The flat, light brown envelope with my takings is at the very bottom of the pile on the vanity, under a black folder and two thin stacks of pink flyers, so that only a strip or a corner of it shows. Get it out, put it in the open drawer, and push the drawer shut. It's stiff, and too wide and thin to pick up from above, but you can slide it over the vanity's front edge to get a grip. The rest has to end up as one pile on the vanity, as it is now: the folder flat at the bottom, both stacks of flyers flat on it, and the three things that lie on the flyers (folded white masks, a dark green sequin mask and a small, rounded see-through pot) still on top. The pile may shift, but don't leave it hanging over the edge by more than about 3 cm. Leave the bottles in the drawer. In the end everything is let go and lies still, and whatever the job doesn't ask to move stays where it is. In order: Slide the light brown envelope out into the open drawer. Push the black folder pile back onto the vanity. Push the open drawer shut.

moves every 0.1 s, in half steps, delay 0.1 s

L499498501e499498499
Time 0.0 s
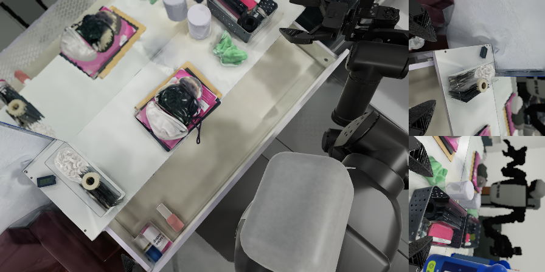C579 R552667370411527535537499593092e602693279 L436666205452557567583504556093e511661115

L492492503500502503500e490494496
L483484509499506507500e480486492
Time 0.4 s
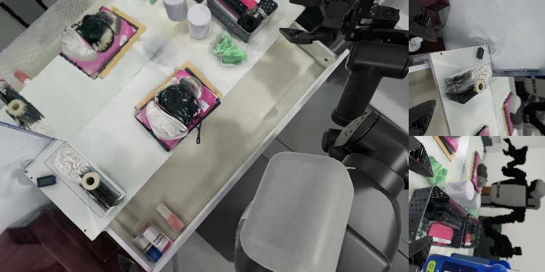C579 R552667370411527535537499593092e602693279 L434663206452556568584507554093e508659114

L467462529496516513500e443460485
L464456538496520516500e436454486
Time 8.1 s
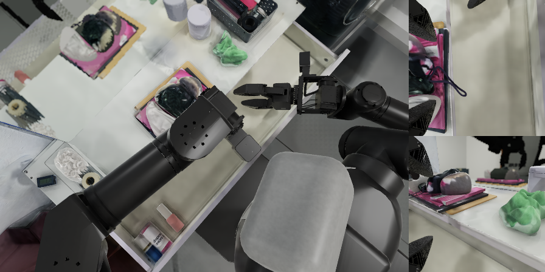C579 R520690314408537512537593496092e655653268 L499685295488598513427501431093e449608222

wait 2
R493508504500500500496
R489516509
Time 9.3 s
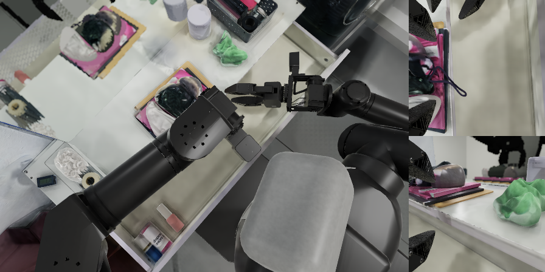C579 R514696318407534511534594496075e651659274 L499685295488598513427501431093e449608222

R488512510
R488512510
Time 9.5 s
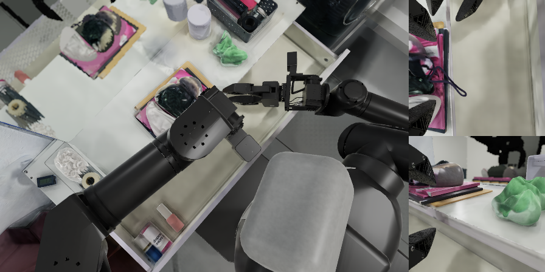C579 R513697319406533511533594496070e650660276 L499685295488598513427501431093e449608222

R492508509
R493508507500502500490
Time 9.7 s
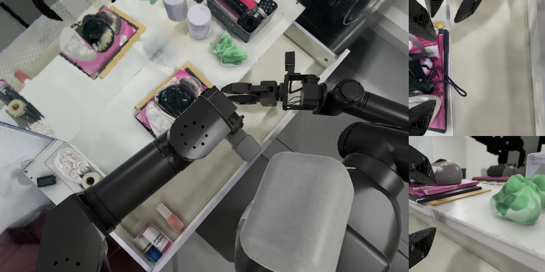C579 R512698320406533511533594496069e649661277 L499685295488598513427501431093e449608222

R493508507500502500490
R492508506499500501492
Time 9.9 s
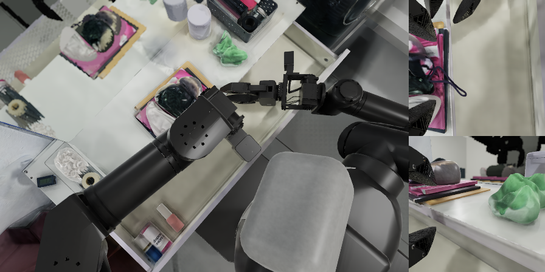C579 R511698321406533512533594496065e649661277 L499685295488598513427501431093e449608222

R493508507
R494506506
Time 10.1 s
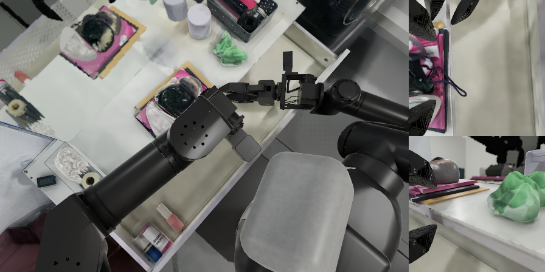C579 R511699321406533512532595496060e648662278 L499685295488598513427501431093e449608222

R494506506
R494506506
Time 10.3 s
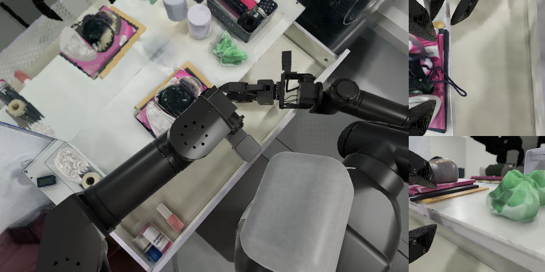C579 R510700322406533512532595496060e648662279 L499685295488598513427501431093e449608222

R493506504501500501500
R493506504
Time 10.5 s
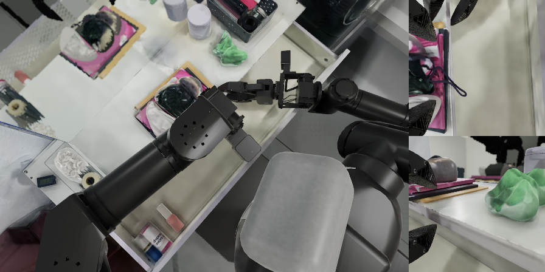C579 R510700322406532511532595496060e647663279 L499685295488598513427501431093e449608222

R496506504
R496504507500500500495
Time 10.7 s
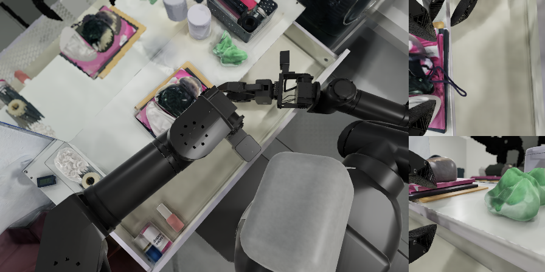C579 R509700322406532512532595496060e647663280 L499685295488598513427501431093e449608222

R496506507499500501495
R494506506
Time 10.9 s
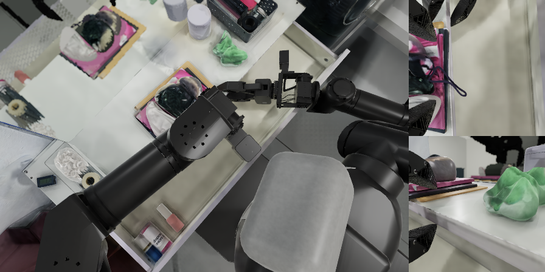C579 R509701323406532512531595496058e646664280 L499685295488598513427501431093e449608222

R493508504
R493504504
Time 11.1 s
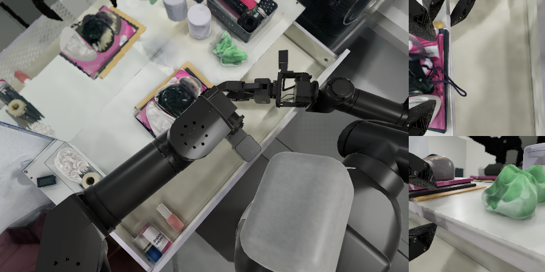C579 R508701323406531511531595496055e646664281 L499685295488598513427501431093e449608222

R497504503
hold
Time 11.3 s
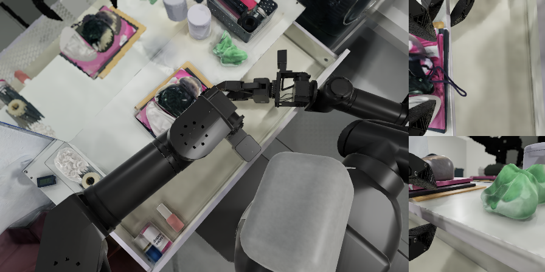C579 R508701324406531511531595496055e645665281 L499685295488598513427501431093e449608222

hold
hold
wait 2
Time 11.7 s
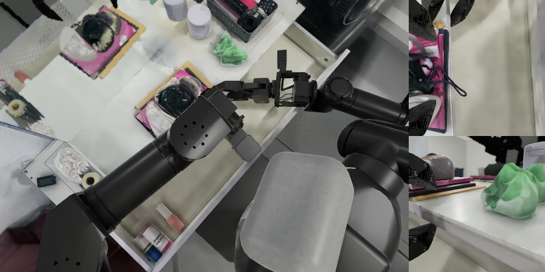C579 R508701324406531511531595496055e645665281 L499685295488598513427501431093e449608222

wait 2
R493506502
R484512502
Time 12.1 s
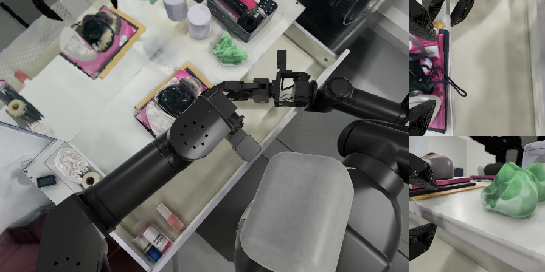C579 R507702324406531511531595496055e645665281 L499685295488598513427501431093e449608222

R484516502
R492520500500500497500
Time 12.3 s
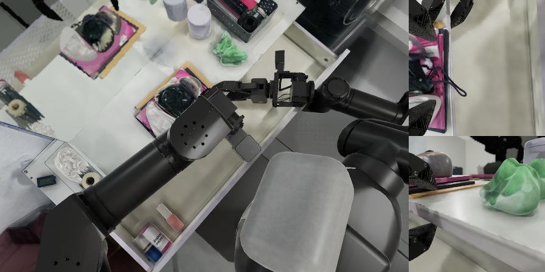C579 R506703324406531511531595496055e644666282 L499685295488598513427501431093e449608222

R497524500
R501530499498500493500
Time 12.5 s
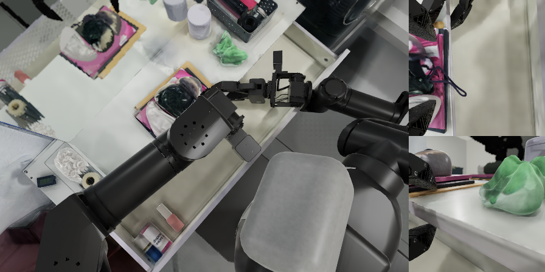C579 R505704324406531512530595497056e643667283 L499685295488598513427501431093e449608222

R507534496498500490500 L501502499
R511536494498500490500 L503502497
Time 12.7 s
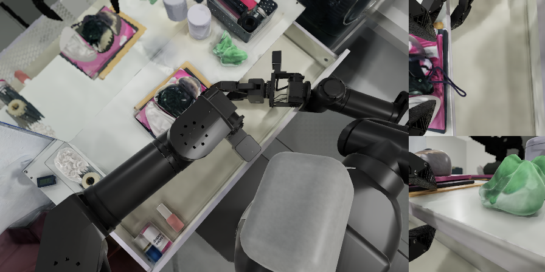C579 R504704325405530512530595497057e643667283 L499685295488598513427501432093e449608222

R515536493498500490500 L504504496
R521536490498500490500 L506504494500502500500
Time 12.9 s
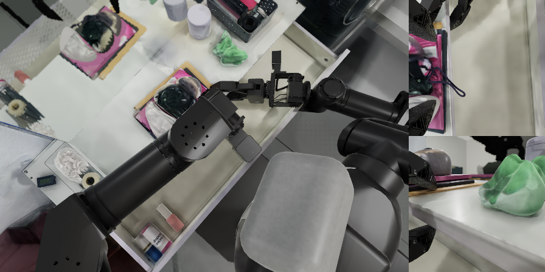C579 R504704325406531512531595497058e643667283 L499685295488598513427501432093e449608222

R525538485497500489507 L507506493
R531540482495500490500 L508508491
